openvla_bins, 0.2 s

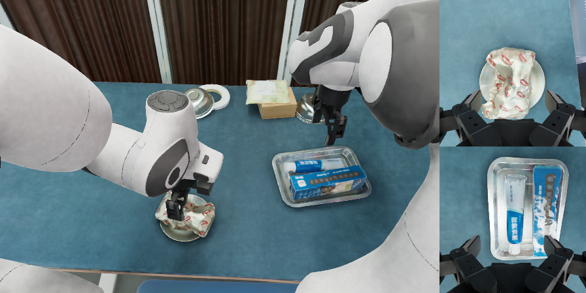R 270 -40 904, -2 73 69, 16 68 -72, 85. L -79 132 826, 2 64 77, -29 74 -60, 85. Camera 819, -2 -64 -77

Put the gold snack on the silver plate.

128 128 128 128 128 128 254 128 128 128 128 128 128 254
